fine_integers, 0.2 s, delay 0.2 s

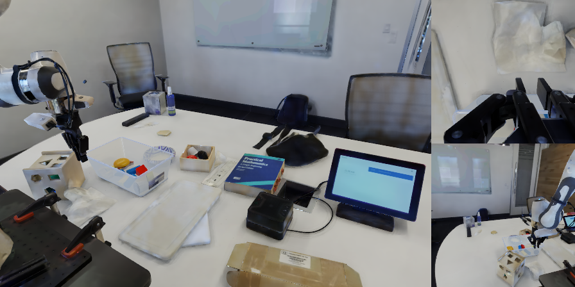R 377 187 197, -1 -10 -99, 11 99 -10, 22. Camera -61 -625 642, 76 47 -45, 52 -86 -3
37669,18700,19694,-1783,-31262,1598,2193

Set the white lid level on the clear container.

36721,11818,20552,-714,-31420,2045,5323
